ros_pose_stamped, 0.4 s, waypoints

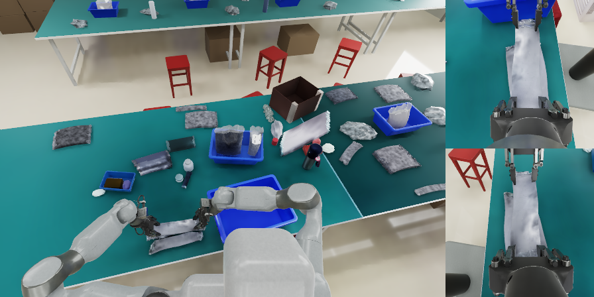R 407 175 121, -10 51 -86, 98 19 0, 44. L 376 343 120, 7 -39 -92, -98 -18 1, 44. Camera -62 53 1345, 63 -2 -78, 0 -100 2
right_pose: {position: {x: 0.4075, y: 0.1754, z: 0.1211}, orientation: {x: -0.615, y: -0.741, z: -0.170, w: 0.208}}
right_gripper: {position: 0.0438}
left_pose: {position: {x: 0.3760, y: 0.3434, z: 0.1201}, orientation: {x: 0.753, y: -0.627, z: 0.153, w: 0.130}}
left_gripper: {position: 0.0440}

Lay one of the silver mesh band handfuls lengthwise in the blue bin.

right_pose: {position: {x: 0.4112, y: 0.1682, z: 0.1348}, orientation: {x: -0.615, y: -0.743, z: -0.172, w: 0.202}}
right_gripper: {position: 0.0000}
left_pose: {position: {x: 0.3791, y: 0.3372, z: 0.1338}, orientation: {x: 0.754, y: -0.625, z: 0.155, w: 0.129}}
left_gripper: {position: 0.0000}
